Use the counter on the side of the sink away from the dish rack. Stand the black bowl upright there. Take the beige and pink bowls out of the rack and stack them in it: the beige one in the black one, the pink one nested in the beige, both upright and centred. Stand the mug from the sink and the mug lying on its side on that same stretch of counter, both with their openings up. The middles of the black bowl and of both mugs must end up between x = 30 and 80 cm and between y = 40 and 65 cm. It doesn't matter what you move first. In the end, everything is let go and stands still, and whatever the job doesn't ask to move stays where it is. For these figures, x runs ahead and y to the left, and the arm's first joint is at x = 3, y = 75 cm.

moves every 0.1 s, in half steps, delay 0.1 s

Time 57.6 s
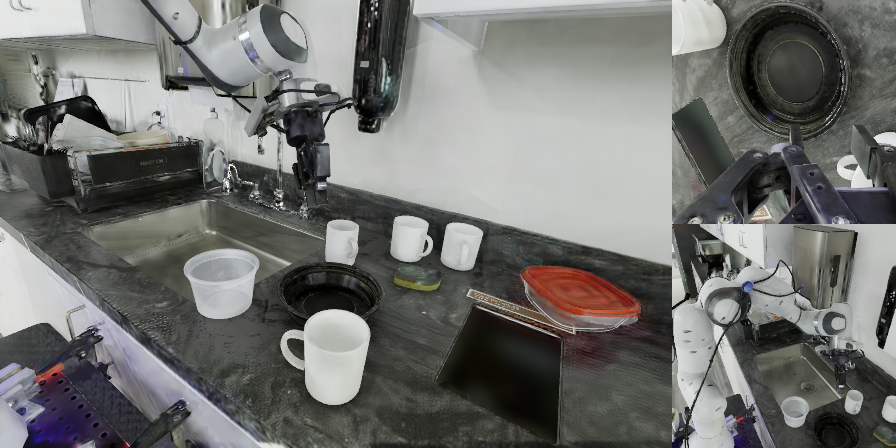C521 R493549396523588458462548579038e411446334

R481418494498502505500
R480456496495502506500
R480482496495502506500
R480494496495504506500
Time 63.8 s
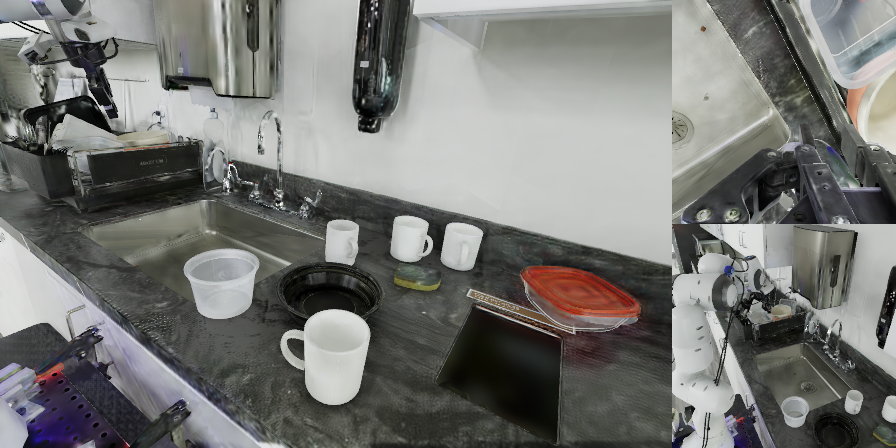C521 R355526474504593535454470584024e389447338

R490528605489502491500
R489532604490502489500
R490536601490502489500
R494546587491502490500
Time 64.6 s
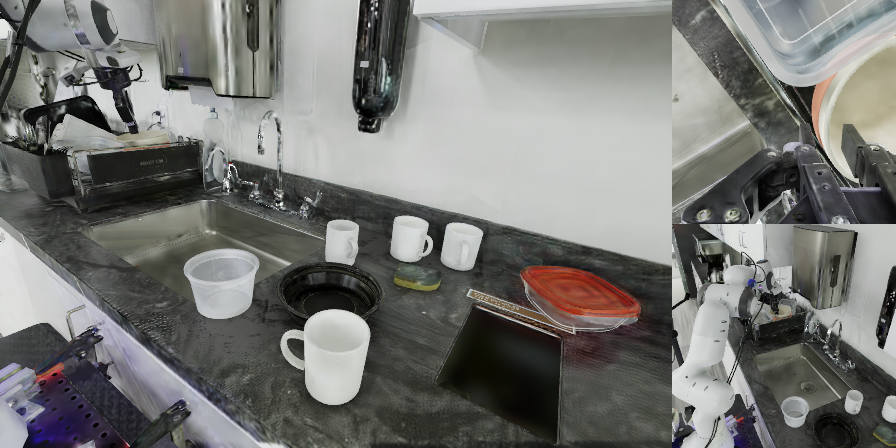C521 R353539497506596528455477586024e387463364

R507522518498500490500
R509516515499500488500
R508508512500500489500
R509508510500500489500
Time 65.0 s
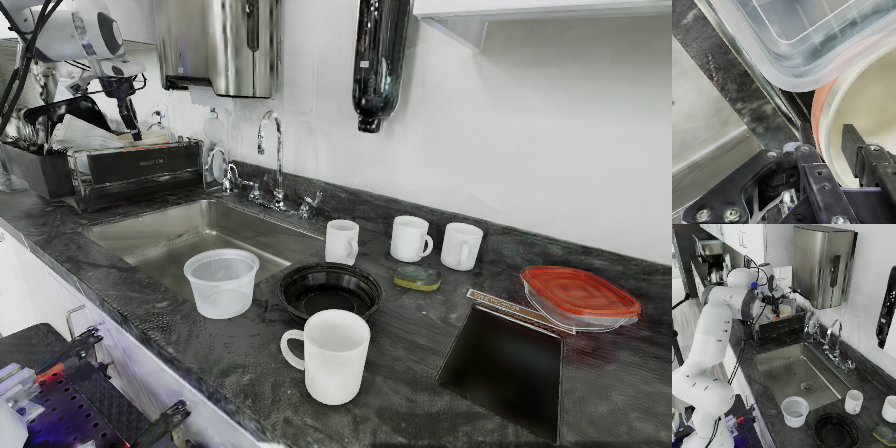C521 R354544499506596527455478587024e386466367

R509508510500500489500
R508510512502500490500
R508512512502500490500
R505508513502500490500
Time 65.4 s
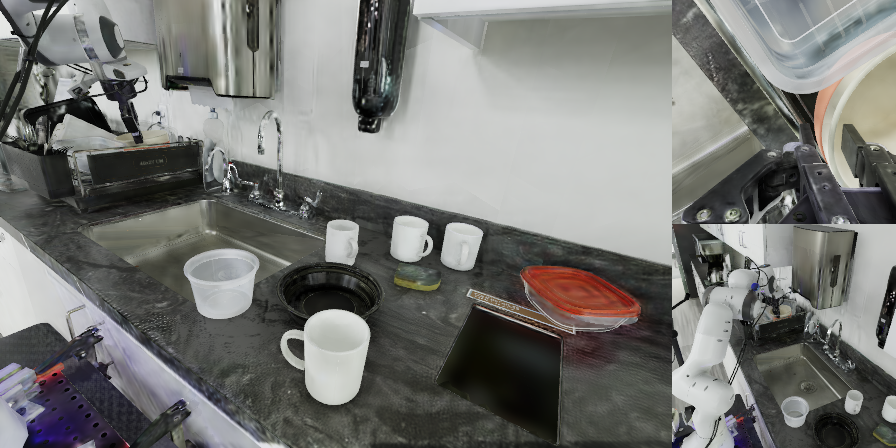C521 R354546499506596527455479587024e386467368

R505504513502500490500
R503498512504500491500
R503496512504500491500
R506496511504500491500
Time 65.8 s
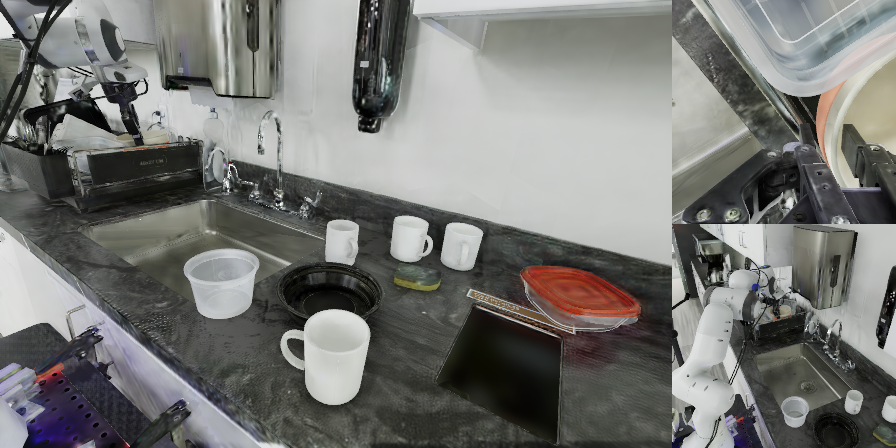C521 R354547499506596526455479587024e386468368

R506496511504500491500
R503498508503500493500
R499498506
hold
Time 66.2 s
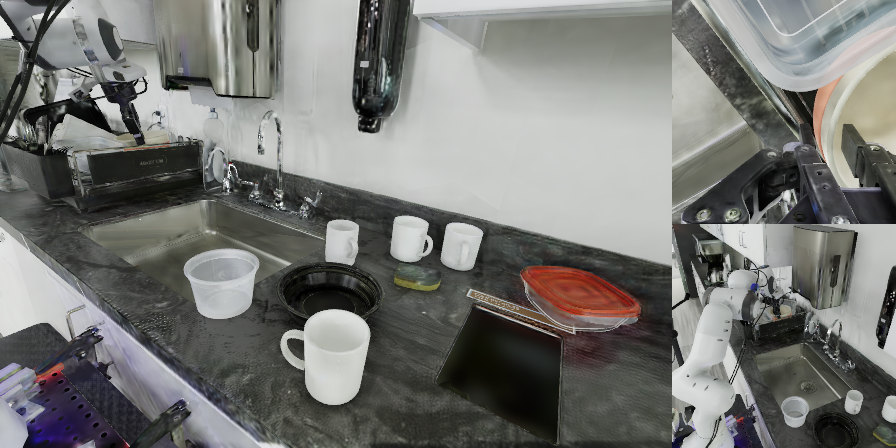C521 R354547501510595528454479587024e385468369

hold
R504500500
R503500497
hold
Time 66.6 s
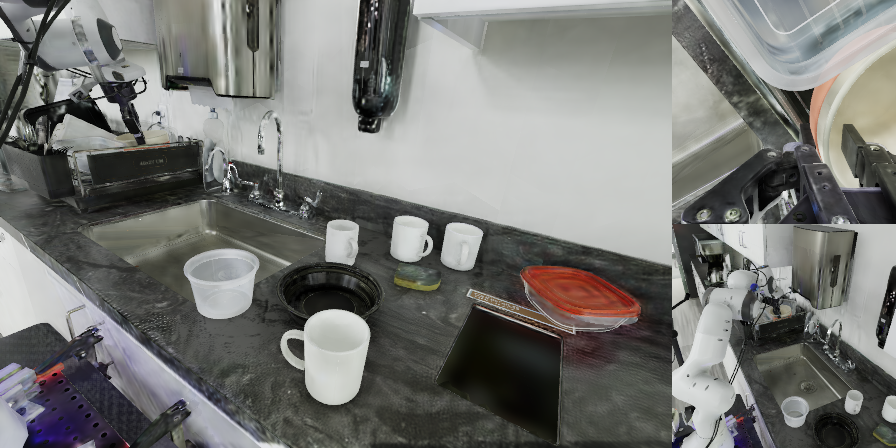C521 R354547501510595528454479586024e385469369

hold
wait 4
R502500496497500501476
R502500496497500501476
R502500496497500501478
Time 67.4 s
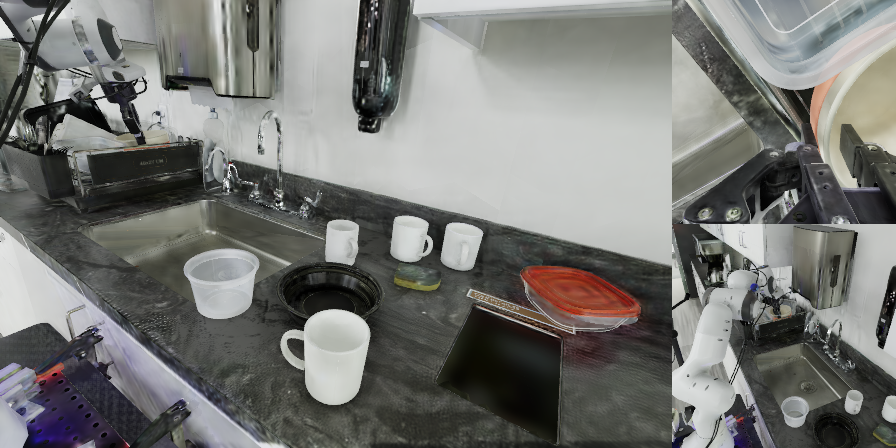C521 R355547501511595528454479587012e385469369

R499500497497498501488
hold
hold
R503484503
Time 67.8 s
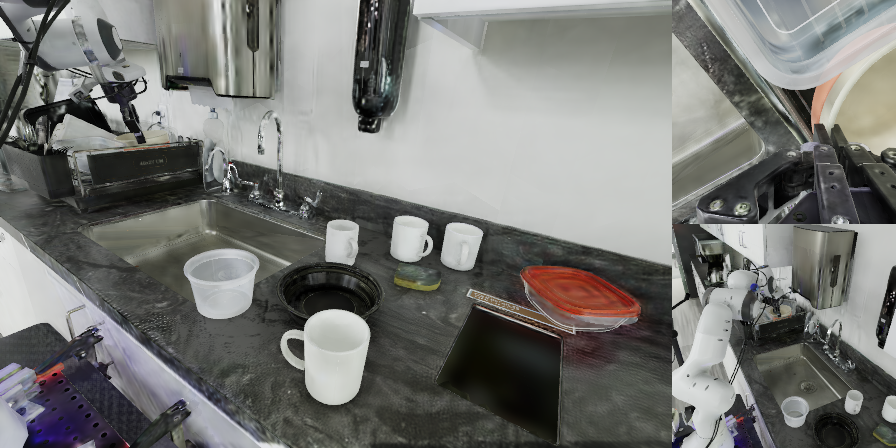C521 R355547501511595528454480587003e385469369

R506468507
R506434507
R502408505
R494390493
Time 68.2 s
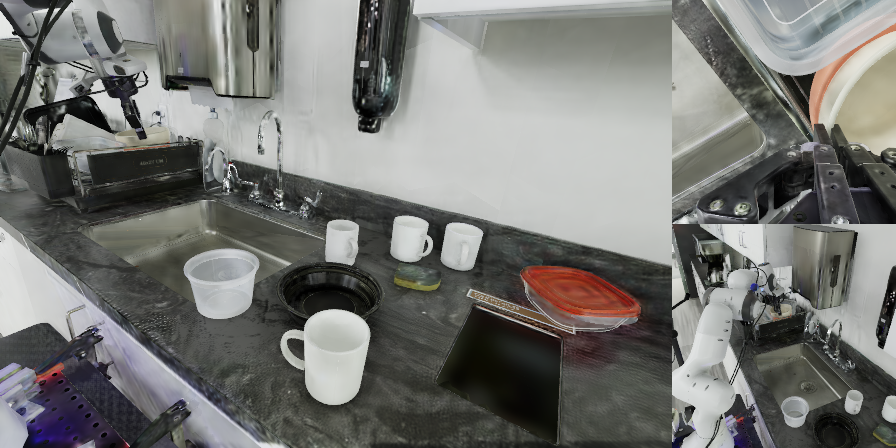C521 R356542501511596527454481587003e385468369

R489380480
R488390468
R488406462
R490440469
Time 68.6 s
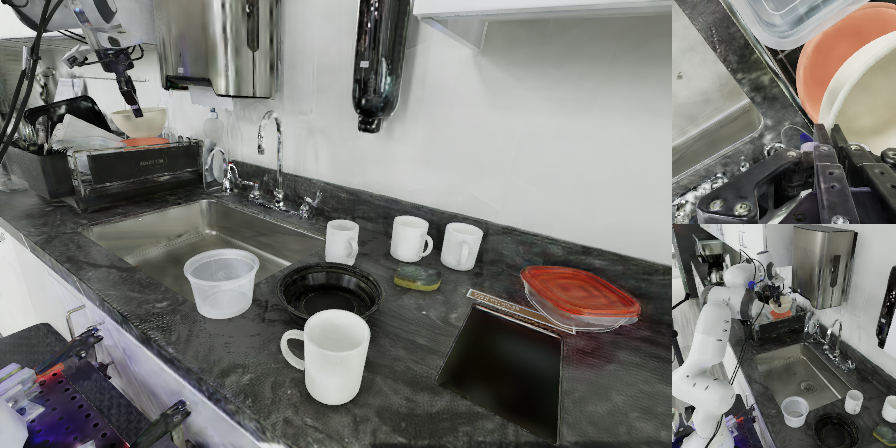C521 R356525499511596527455480587003e385466366

R493468477
R495490487
R496500489
R495500491
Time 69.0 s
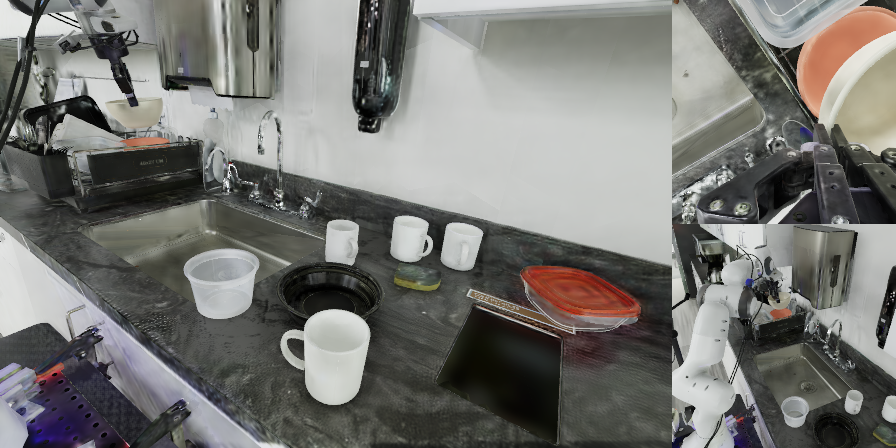C521 R355521497511596527454480587003e385464364

R495500491
R497500492
R499498493
R500496496
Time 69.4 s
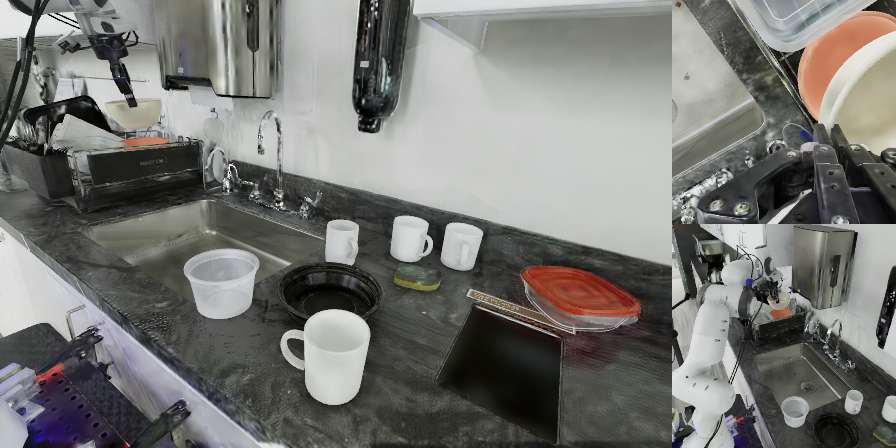C521 R355521497510596527454481587003e385464364

R501494498
R502496501
hold
R500500504
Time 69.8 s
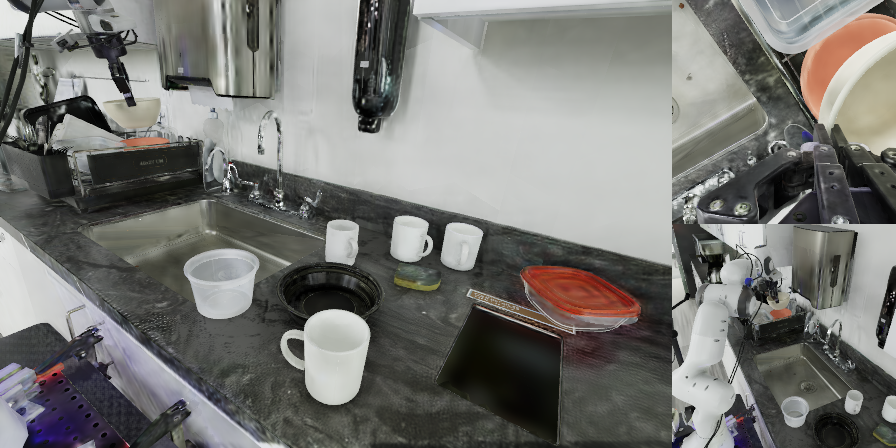C521 R355520496510596527454481587003e385463363

R500502504
R498502504
hold
hold
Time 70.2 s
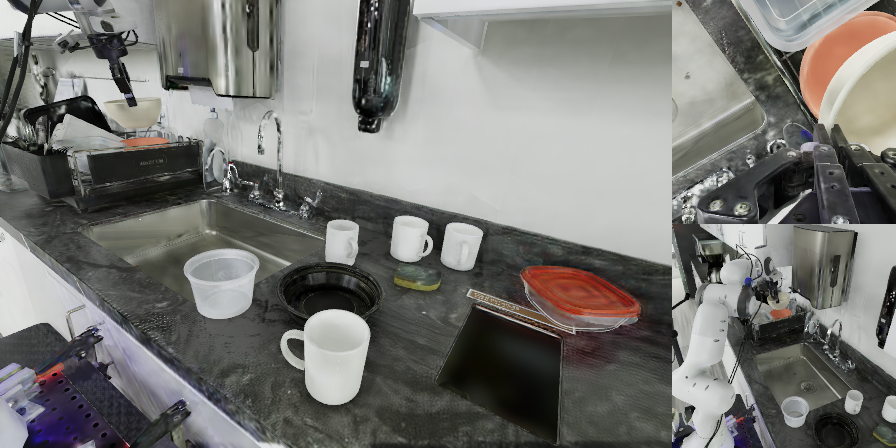C521 R355521496510596527454480586003e385463363

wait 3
R513500480500508500497
R526500457502516501497
R541498433501524503497
R550498413501528503497
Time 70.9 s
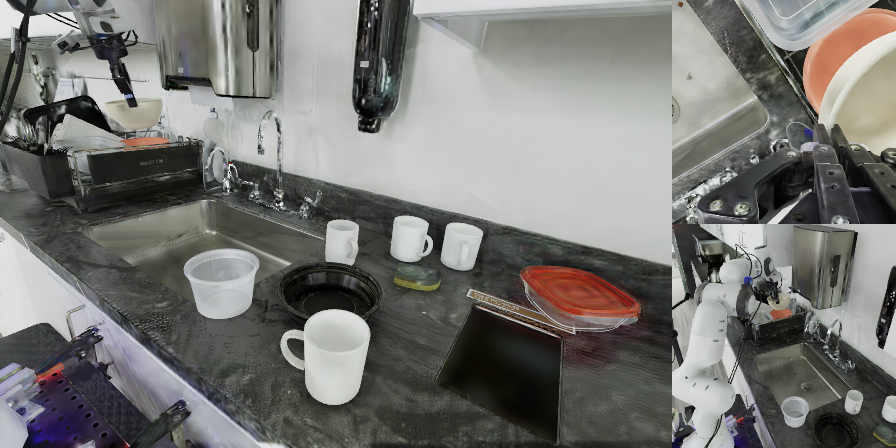C521 R356521494511596527456480588003e386461361

R553498405501528503497
R556500400501530503497
R556502398501530503497
R556506400501530503497
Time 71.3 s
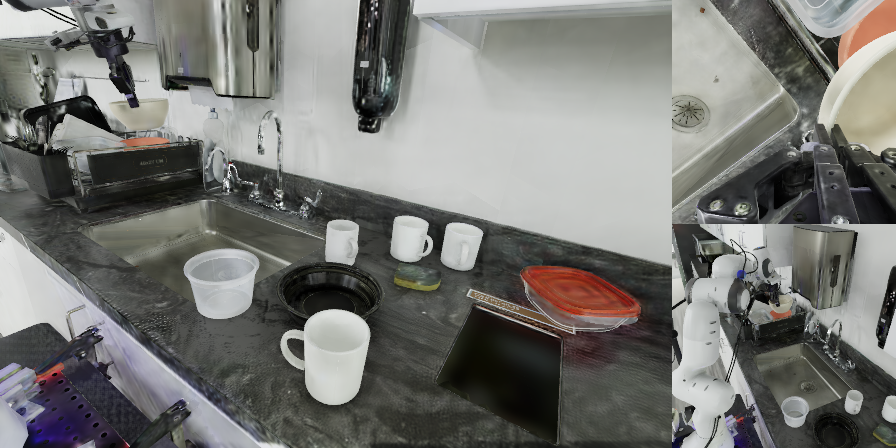C521 R364520484513596526468479593003e388453350

R557506403501530503497
R556508404503530503497
R554508408503530503497
R556508409503530503497
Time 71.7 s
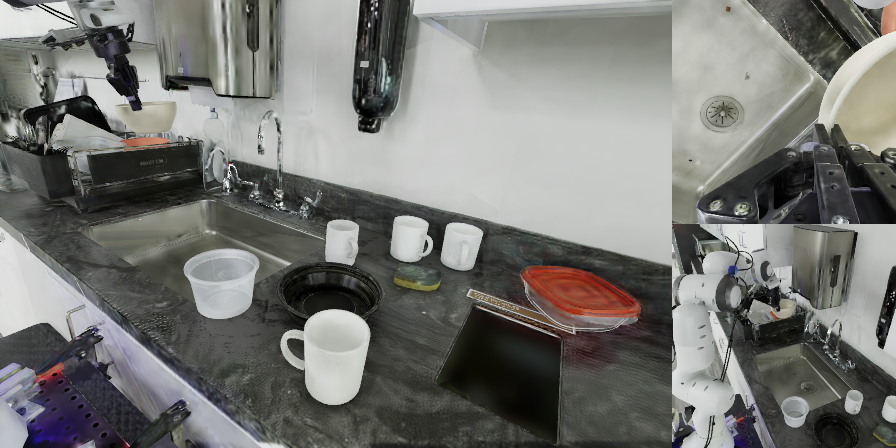C521 R373521471515596524482479596003e390447338

R557508412503530503497
R555508415504530502497
R556508418504530502497
R557510420504530502497
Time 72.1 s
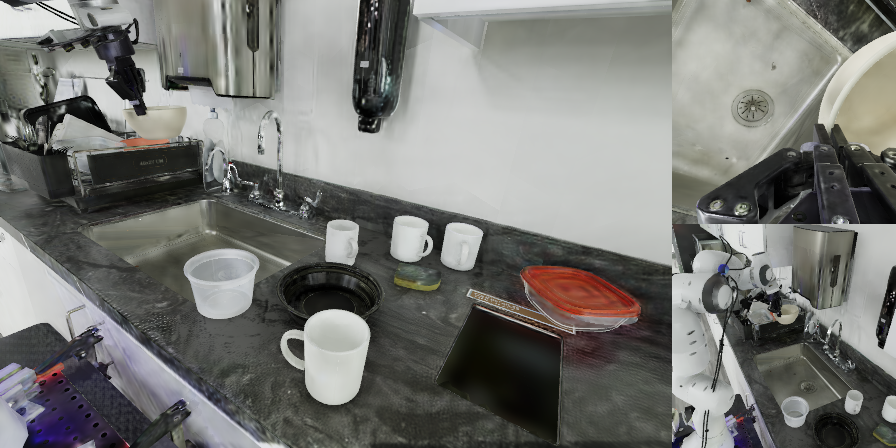C521 R383523457517596521498479598003e392443326

R556510424504528502497
R559510426504528502497
R561510427504528502497
R560510430504528502497
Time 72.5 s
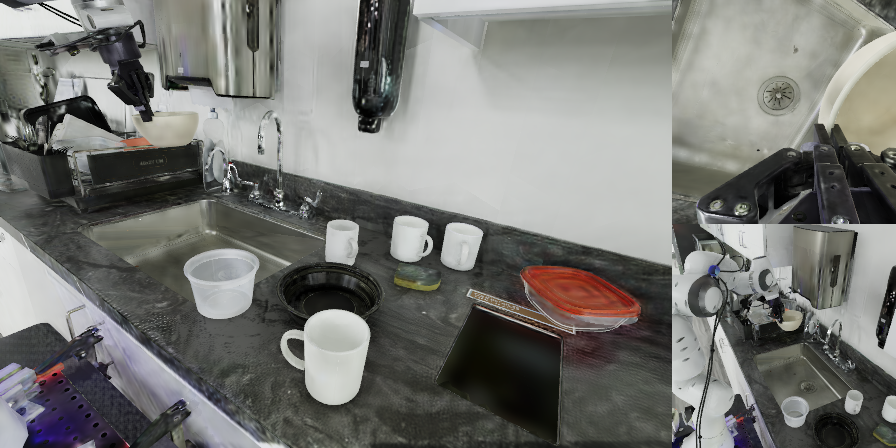C521 R391525448519596519510479597003e393441317

R561510431505528502497
R562512434505528502497
R562512435504528502497
R563512438504528500497
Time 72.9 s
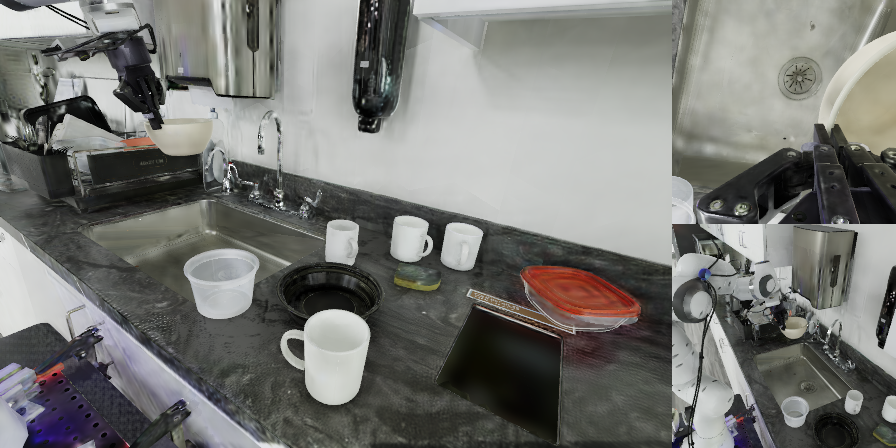C521 R402528437519597516524479595003e394441309

R564512439504528500497
R563512443504528500497
R567512442504528500497
R567510442504528500497
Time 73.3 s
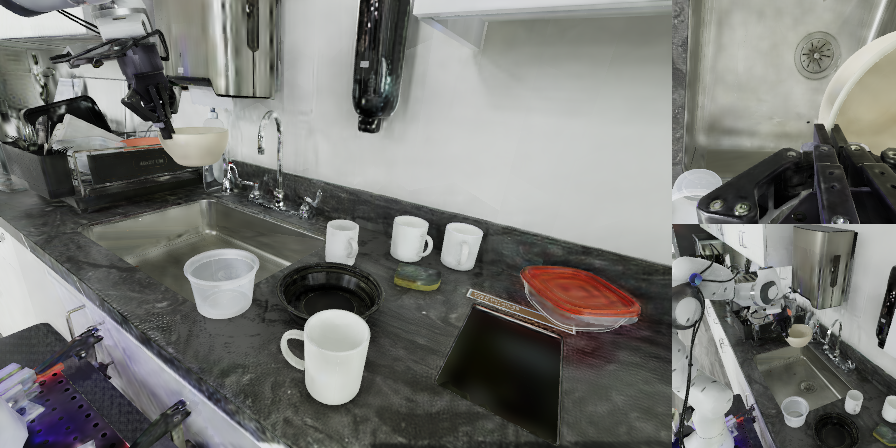C521 R412531428520597514537480591003e394441301

R566510444505528498497
R569508443505528498497
R572508442503528497497
R571508444503526497497
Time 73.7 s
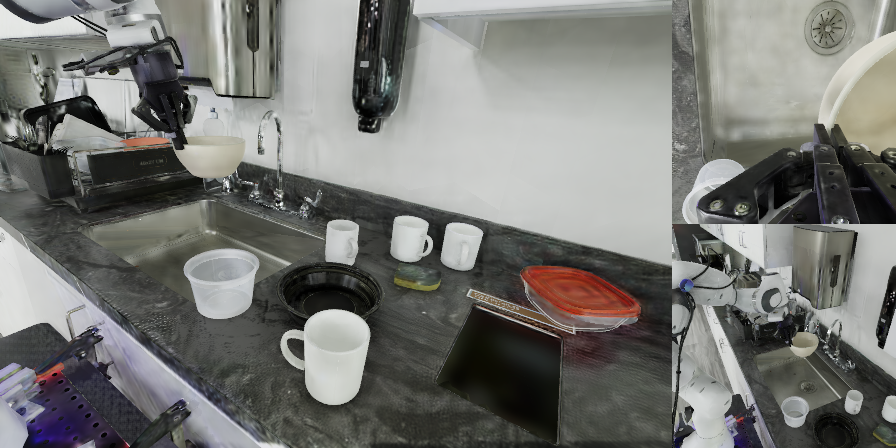C521 R422534419519597512550480585003e394442295

R573508445504528495497
R575508444504528495497
R575506446502528495497
R579506445502526495497
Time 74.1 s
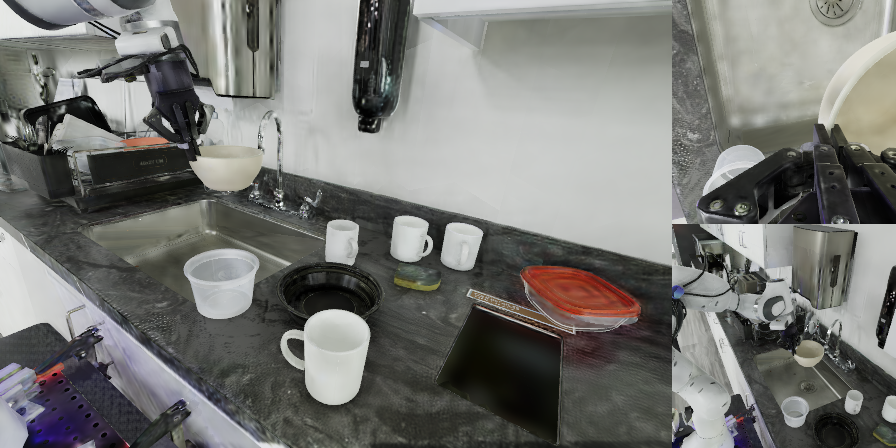C521 R432537409518598509561481577003e393443290

R582506444501528492497
R581506446501526492497
R582506444501528492497
R583506443501528492497
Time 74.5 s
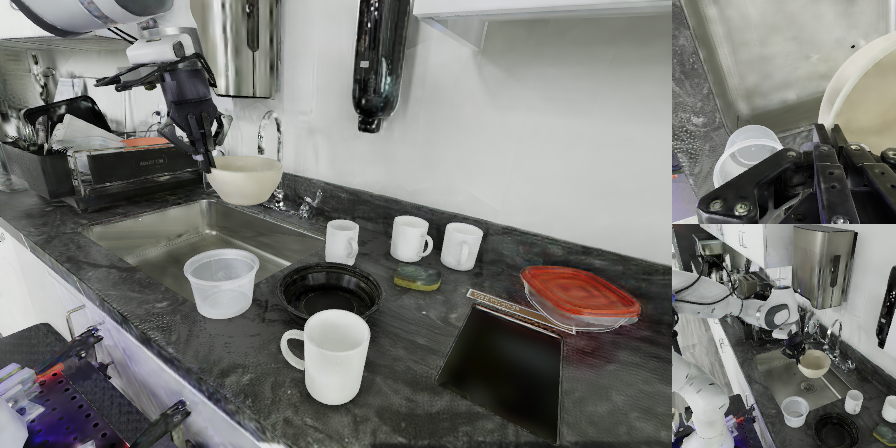C521 R444541399518598507572482567003e391444287

R582504444501528492497
R584504443500528491497
R584504443500528491497
R584504445499526493497
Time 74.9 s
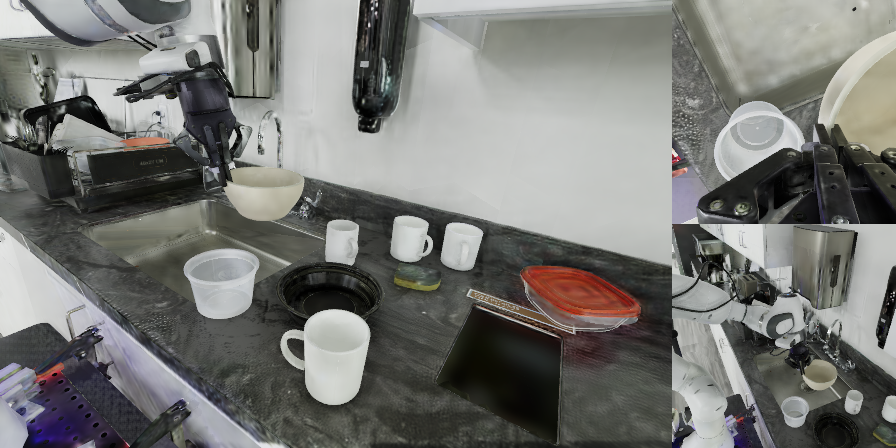C521 R454544390517598505581483556003e390444285

R586506444499526493497
R587506442499528493497
R586506444499528493497
R588510445497528492497
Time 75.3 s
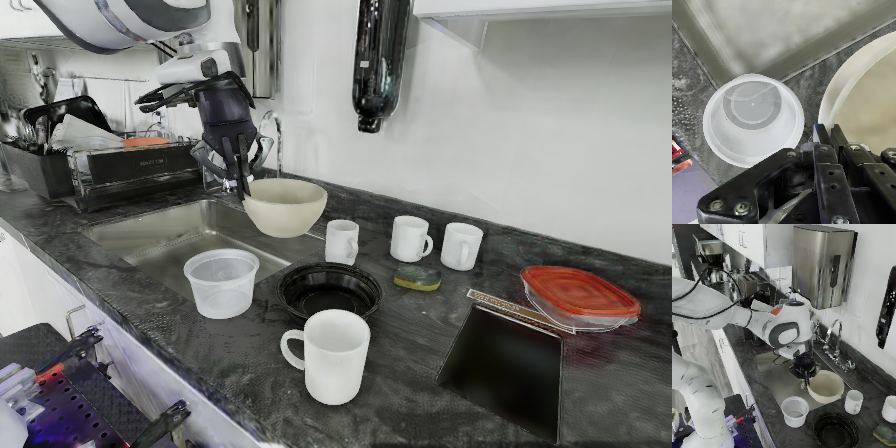C521 R463546382517599504587484546003e389444285

R591516444497528492497
R590520446494526493497
R585536452494524493497
R578550458494522493497
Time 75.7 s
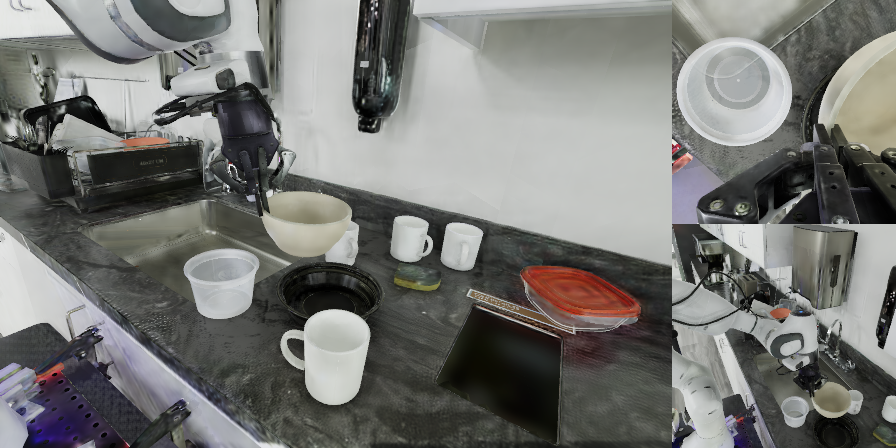C521 R473549373516599503593484534003e389444286

R573560465494520493497
R560568474492514494497
R549566483492510494497
R540558489492506494497
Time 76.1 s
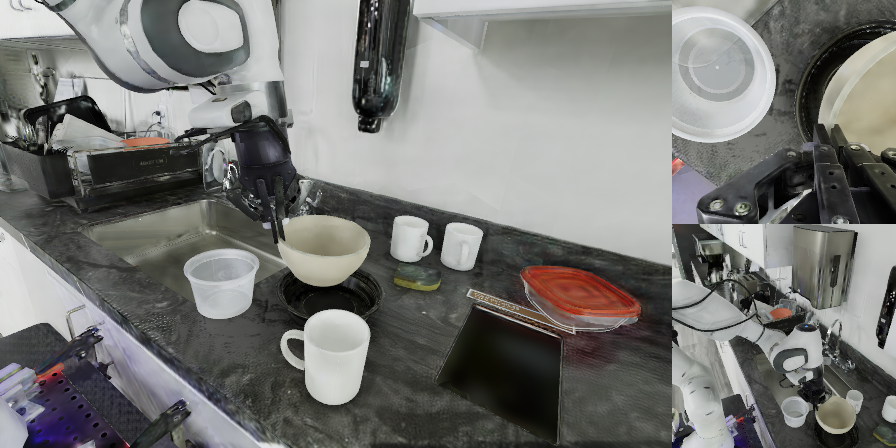C521 R480560367516599502596485525003e393442292

R533550495492504492497
R529540498492502492497
R527532499492502492497
R527524499494502493497
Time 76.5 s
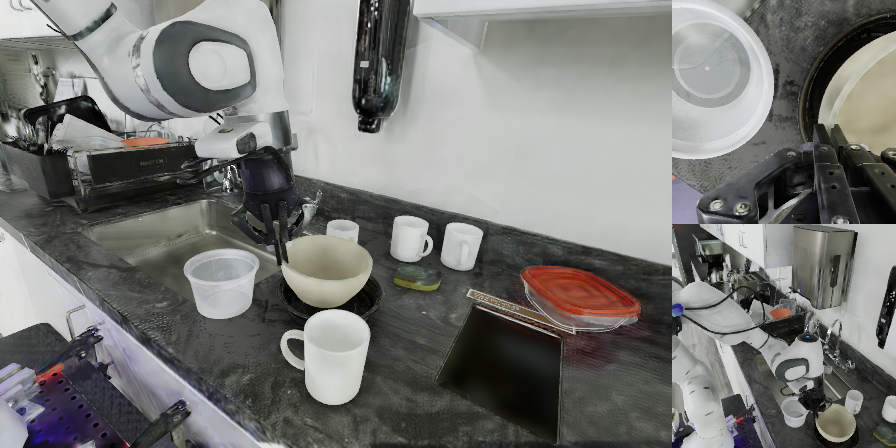C521 R481567367516599501596485524003e396441297

R527520499494502493497
R527512499494500493497
R527512499494500493497
R525512498494500493497
